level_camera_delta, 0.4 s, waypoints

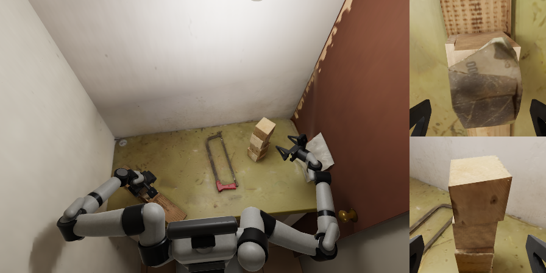R 365 1006 620, -63 21 75, 76 1 64, 89. L -345 1175 456, 1 100 0, -68 0 -73, 89. Camera 1304, -2 84 55, 100 3 0

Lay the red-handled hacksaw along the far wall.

R500500500500500500501 L565471522503512502492
